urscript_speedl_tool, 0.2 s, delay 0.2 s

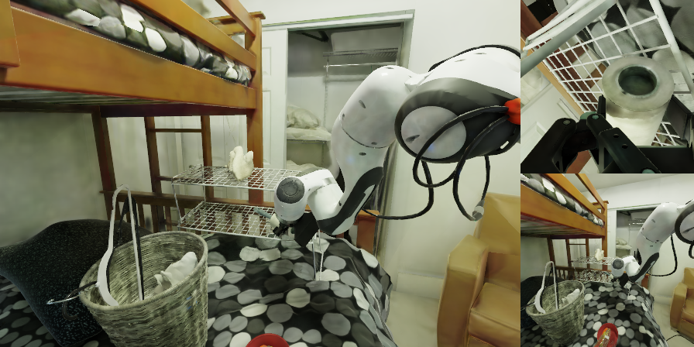R 102 385 863, 8 62 78, -67 62 -42, 60. Camera 590, 0 22 98, 100 0 0

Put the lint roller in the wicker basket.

speedl(in_tool([-0.026, 0.051, -0.146, -0.08, 0.18, 0.27]), a=5)
rq_move(200)
